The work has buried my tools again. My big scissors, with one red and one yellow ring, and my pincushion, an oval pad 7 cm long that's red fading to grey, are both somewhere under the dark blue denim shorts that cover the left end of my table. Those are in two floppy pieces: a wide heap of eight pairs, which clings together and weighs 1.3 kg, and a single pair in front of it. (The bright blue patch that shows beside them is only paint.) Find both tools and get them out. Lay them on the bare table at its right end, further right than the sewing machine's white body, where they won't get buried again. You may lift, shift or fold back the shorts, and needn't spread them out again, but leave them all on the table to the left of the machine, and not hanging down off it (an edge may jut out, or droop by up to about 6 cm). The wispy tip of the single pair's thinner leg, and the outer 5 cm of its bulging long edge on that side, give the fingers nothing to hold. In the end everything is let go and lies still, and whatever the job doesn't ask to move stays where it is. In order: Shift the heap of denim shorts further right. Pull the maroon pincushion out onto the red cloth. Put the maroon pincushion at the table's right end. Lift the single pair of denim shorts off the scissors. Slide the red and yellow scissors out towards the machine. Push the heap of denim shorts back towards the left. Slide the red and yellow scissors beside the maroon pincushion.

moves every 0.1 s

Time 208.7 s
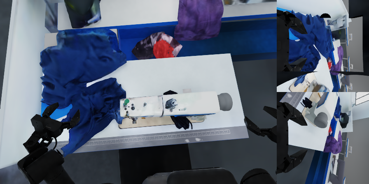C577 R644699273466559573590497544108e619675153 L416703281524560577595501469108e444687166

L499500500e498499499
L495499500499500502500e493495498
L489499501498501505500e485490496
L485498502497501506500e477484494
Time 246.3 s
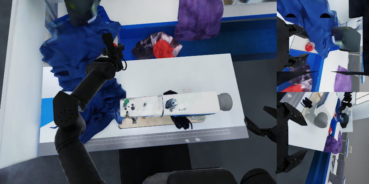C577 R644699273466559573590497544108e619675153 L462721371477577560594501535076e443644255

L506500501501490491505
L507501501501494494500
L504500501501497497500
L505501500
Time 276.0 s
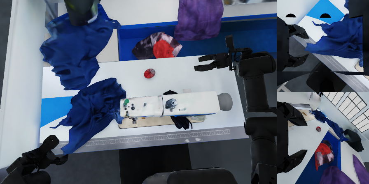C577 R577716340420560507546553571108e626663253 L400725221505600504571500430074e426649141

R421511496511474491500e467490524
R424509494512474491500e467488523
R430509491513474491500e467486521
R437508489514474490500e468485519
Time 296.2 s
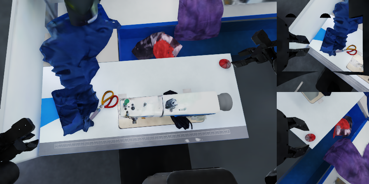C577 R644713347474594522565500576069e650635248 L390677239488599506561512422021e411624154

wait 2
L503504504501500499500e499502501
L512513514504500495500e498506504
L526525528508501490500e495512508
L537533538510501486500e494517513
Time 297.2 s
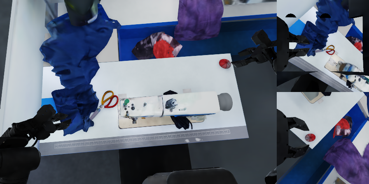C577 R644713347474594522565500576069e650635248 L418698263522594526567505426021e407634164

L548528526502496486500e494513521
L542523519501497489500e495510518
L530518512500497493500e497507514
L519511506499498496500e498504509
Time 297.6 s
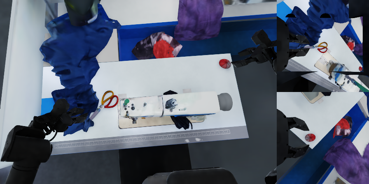C577 R644713347474594522565500576069e650635248 L433707270533590528571496430021e406638170

L508505502e499501505
L502501501
hold
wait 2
L505502504500501500500e498498505
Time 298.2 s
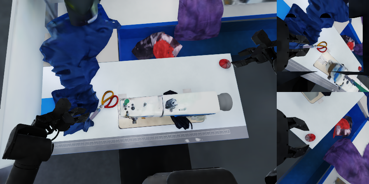C577 R644713347474594522565500576069e650635248 L435707271534590528571495430021e405638173

L515509513501504501500e494492517
L529517523502508501500e490486532
L541525528502509500500e489482545
L546530529502508500500e492481553
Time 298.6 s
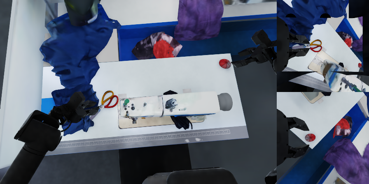C577 R644713347474594522565500576069e650635248 L448714281536589529564499423021e402633186

L545533525501506500500e496483555
L539532518500503500500e500487551
L530527513e503490542
L516518507e503493527
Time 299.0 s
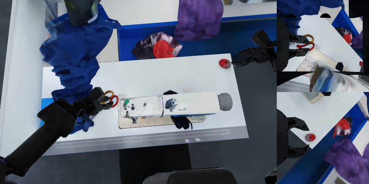C577 R644713347474594522565500576069e650635248 L463725288538588529561499421021e403627204

L505507503e502497511
L500503500
hold
hold
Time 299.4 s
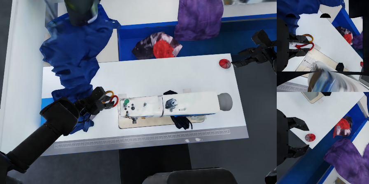C577 R644713347474594522565500576069e650635248 L464726289537588528561499421021e403627207

hold
hold
L501501500501500501540
L502503501501500501540
L504504499500501500540
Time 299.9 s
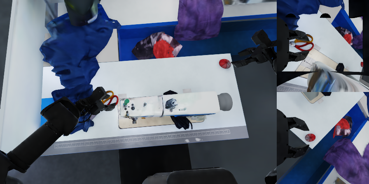C577 R644713347474594522565500576069e650635248 L464726289537588529561500421054e403627207

L503505500499501500534
L501506500499500500523
L502505500500500500513
L501506500500500500505
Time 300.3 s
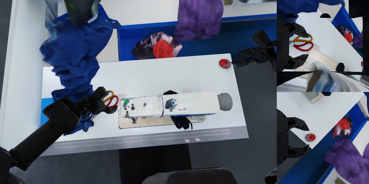C577 R644713347474594522565500576069e650635248 L465728290537588528561500420081e404627209

L502506501
L501505501
L502505500
L502506500
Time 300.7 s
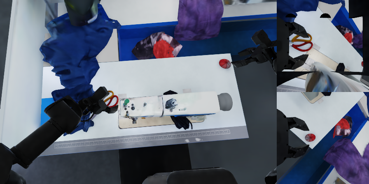C577 R644713347474594522565500576069e650635248 L466730290538588528560500420082e404627211

L502506500
L501505500
L501505501
L501505501
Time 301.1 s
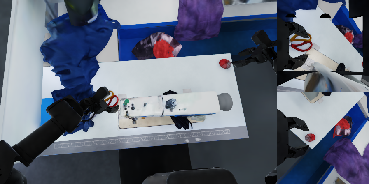C577 R644713347474594522565500576069e650635248 L467731290538588528560500420082e405627212

L501506500
L500506499
L499506499
L499506499
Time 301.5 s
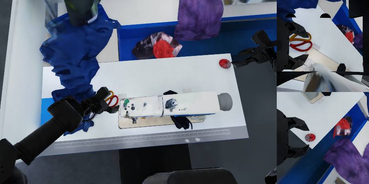C577 R644713347474594522565500576069e650635248 L467733291538588528560500420082e405627214

L499506499
L499507499
L499507500
L499506500
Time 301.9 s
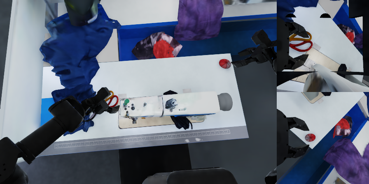C577 R644713347474594522565500576069e650635248 L467735290538588528560500420082e405628214

L499504500
L499502499
hold
hold
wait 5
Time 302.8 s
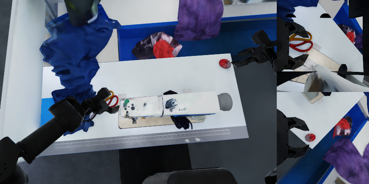C577 R644714347474594522565500576069e650635248 L467736290537588528561500420082e405628215

L500500500500500500460
L500500500500500500460
L500500500500500500466
L500500500500500500474
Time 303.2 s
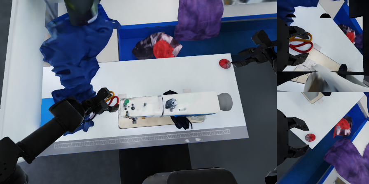C577 R644714347474594522565500576069e650635248 L467736290537588528561500420067e406628215

L500500500500500500474
L500500500500500500474
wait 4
L500500503
L500500506500498500490
L499500514500496500490
L498499521500494500490
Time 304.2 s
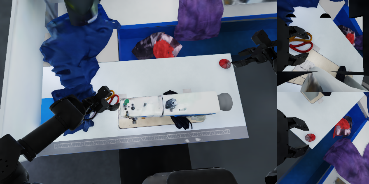C577 R644714347474594522565500576069e650635248 L467736293537588529564499423067e407627218

L498499528501492501490
L498498531501491501490
L501497535500491500490
L503497538501491500490
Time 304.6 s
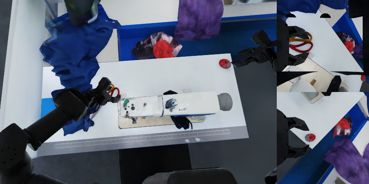C577 R644714347474594522565500576069e650635248 L468736305532589533573499432067e410627226

L508497539501494501490
L512496538501496500490
L509496528
L512497525501501500490
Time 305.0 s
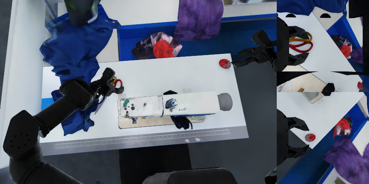C577 R644714347474594522565500576069e650635248 L472736317530589535576500435067e417627236

L520498528500504500490
L520495525501504500490
L520496522501506500490
L525498522501510499490
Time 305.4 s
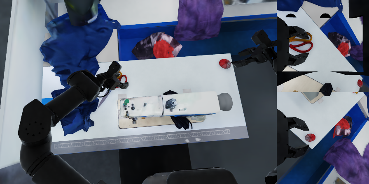C577 R644714347474594522565500576069e650635248 L481736324533589531570499428067e424628245

L526496522502511499490
L525496519501511500490
L530497517501514500490
L525497514501511500490
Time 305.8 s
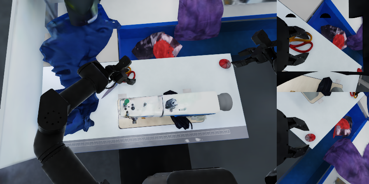C577 R644714347474594522565500576069e650635248 L493735330539589525556499417067e434629253

L522498510501511500490
L528499508501515500490
L537498508501517499490
L534499507501516500490
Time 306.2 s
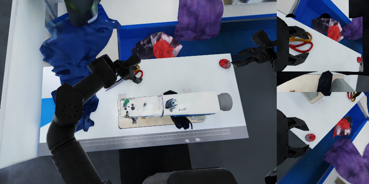C577 R644714347474594522565500576069e650635248 L505735332544588517536500407067e444631258

L519499506501510500490
L517499505500508500490
L517499505500508500490
L522498505501508499490
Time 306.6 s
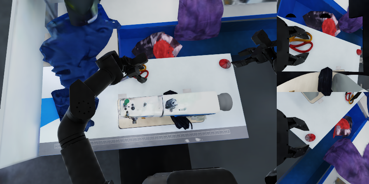C577 R644714347474594522565500576069e650635248 L513736332545589510524499403067e452633261

L512498504501504500490
L509498504501503500490
L510498504501503500490
L511498504501503499490
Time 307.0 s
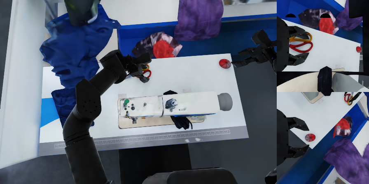C577 R644714347474594522565500576069e650635248 L517736332545589509519500402067e456635262

L510498503
L508498503500502500490
L507498502
L506498502501502499490
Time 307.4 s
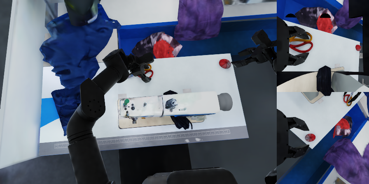C577 R644714347474594522565500576069e650635248 L519736333546589507516500401067e458635263

L505498503
L507499503
L506499502
L503499501
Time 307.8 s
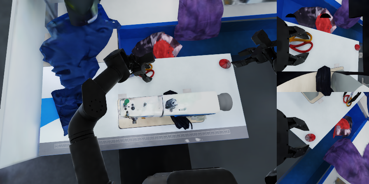C577 R644714347474594522565500576069e650635248 L521736333546588507515500401067e459636263

L501498501
L501498501
L501499501
L501499501
L501499501
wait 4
L501501501
L501502500
L500503499
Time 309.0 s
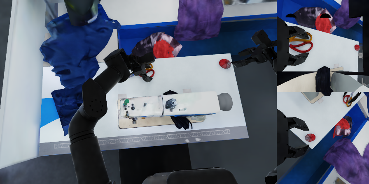C577 R644714347474594522565500576069e650635248 L521736333547588508515500401067e460636263

L500503499499501500514
L499503499499501501514
L499502499500500501512
L498502499500500501506
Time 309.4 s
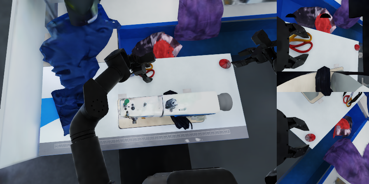C577 R644714347474594522565500576069e650635248 L522736334547588507515500401079e460637263

L498502498
L498502498
L499501499
hold
L499494499
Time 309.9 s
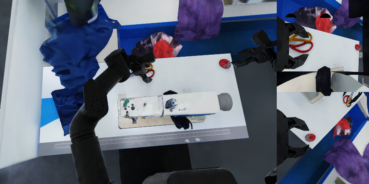C577 R644714347474594522565500576069e650635248 L521736333546589507515500401080e460636263

L498487499
L494476501
L491468501
L481463500
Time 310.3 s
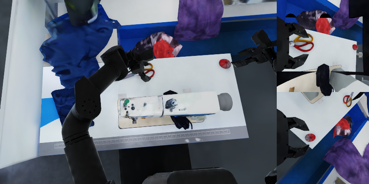C577 R644714347474594522565500576069e650635248 L518727333546589507515500401080e455629263

L473461500
L474469500
L481477500
L492489499
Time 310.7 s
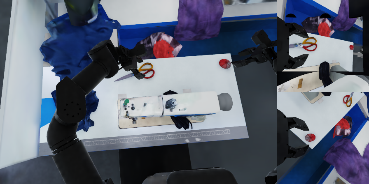C577 R644714347474594522565500576069e650635248 L509716333546588507515500401080e447622260

L497496500
Le498504499
Le498504499
hold
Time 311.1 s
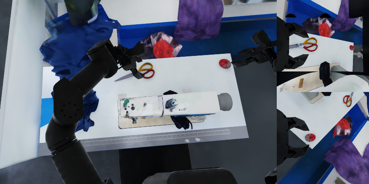C577 R644714347474594522565500576069e650635248 L508715333546589507515500401080e446622260

hold
hold
hold
hold
hold
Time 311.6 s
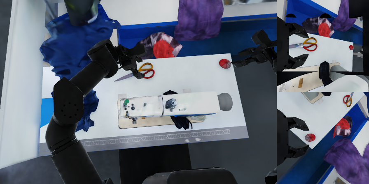C577 R644714347474594522565500576069e650635248 L509715333546588507515500401080e446622260

hold
hold
L494501502501499501500
L488501504502498502500
L476501509504496505488
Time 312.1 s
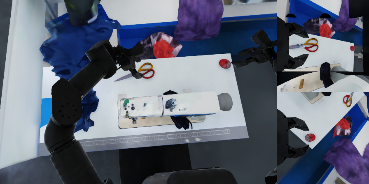C577 R644714347474594522565500576069e650635248 L506716334544589510517502401079e445622259

L467500512505495507488
L475500508504496505490
L475500508504496505483
L470501510505495507486
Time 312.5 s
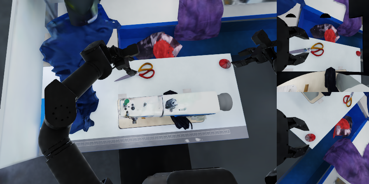C577 R644714347474594522565500576069e650635248 L494716338536592518522510403063e442620257

L463500513506494508490
L478500507504497505500
L478500506504496505487
L471500509505495507487
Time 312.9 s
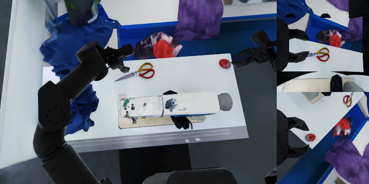C577 R644714347474594522565500576069e650635248 L484717342526593527527519406050e439618256

L463500512505494508490
L478500508503497504500
L477500507504496504486
L468500511506495507487
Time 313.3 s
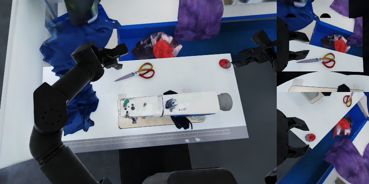C577 R644714347474594522565500576069e650635248 L473717347517592534531528409038e437617254

L462501511506494508490
L479500507503497504500
L478500507503496505486
L470500511505495507487
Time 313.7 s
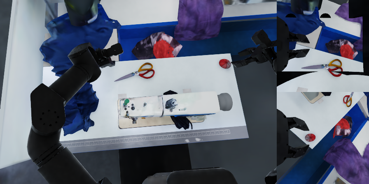C577 R644713347474594522565500576069e650635248 L462717350508591541534536413025e435617253

L463500512506494508490
L476500507504496505500
L476501506503496505489
L469502510505496506490
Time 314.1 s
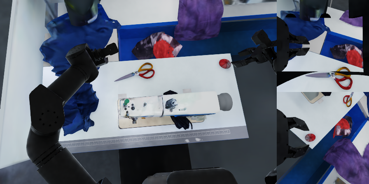C577 R644713347474594522565500576069e650635248 L451717355498588547536545418013e435618253

L464503511505495507493
L464507510504495506495
L466509510504495505500
L475509507503497504500
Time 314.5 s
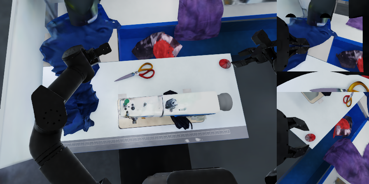C577 R644713347474594522565500576069e650635248 L438720359488585552538552424003e435621253

L481511505501499502496
L484512506
L482513505
L489508503
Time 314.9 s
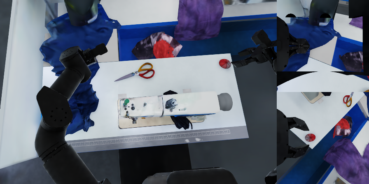C577 R644713347474594522565500576069e650635248 L433724361487584552538553424000e436626254

L491506502
L491506503
L489506503
L492505503
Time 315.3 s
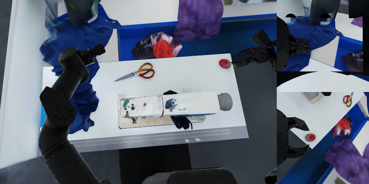C577 R644713347474594522565500576069e650635248 L429727362487584552538553424000e437629255

L495504503
L496503502
L495503501
L495503502
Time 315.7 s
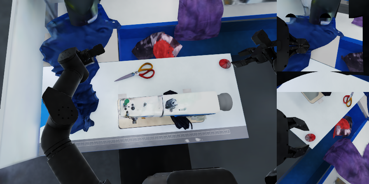C577 R644713347474594522565500576069e650635248 L429728363488584552538553424000e438631255

L494503502
L494503500
L494503499
L494503498
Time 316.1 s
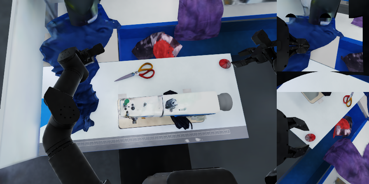C577 R644713347474594522565500576069e650635248 L429728364488584553537553424000e439632255

L494503498
L494503497
L494503497
L494503497
L494503497
L494503497
L495505495
L496508493
L498513490
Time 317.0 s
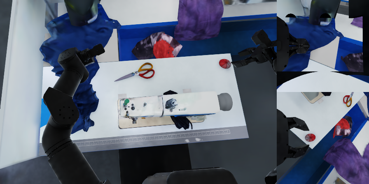C577 R644713347474594522565500576069e650635248 L429728364488583554537554425000e438631255

L499518486
L500520481
L500523476497499501500
L496521470496498501500
